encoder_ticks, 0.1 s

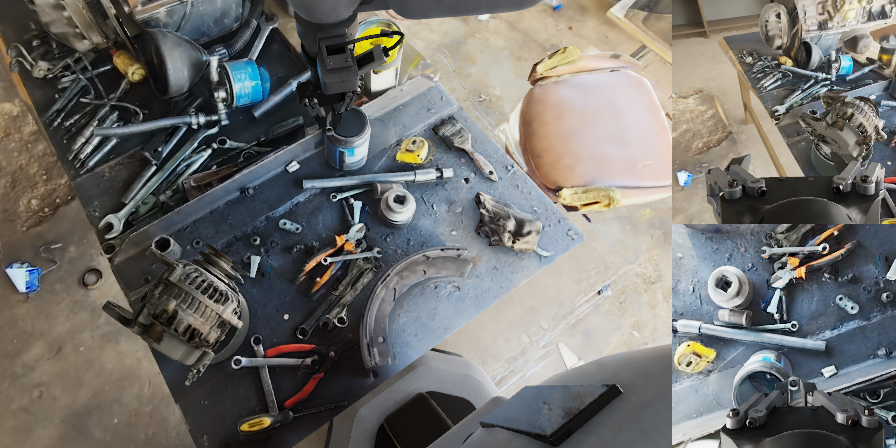R joints -135 -70 92 73 13 24 -75, 556 -94 151, 0 0 -100, 32 95 0, 14. L joints 133 -53 -112 -123 -52 33 51, 296 451 276, 77 -31 -56, -38 -93 0, 90. Camera 211 124 766, 30 -20 -93, -55 -83 1
506,1257,3097,2879,2191,2325,1200,14,3559,1442,774,650,1455,2427,2624,90

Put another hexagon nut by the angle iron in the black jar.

508,1299,3084,2875,2174,2353,1207,0,3559,1442,774,650,1455,2427,2624,90
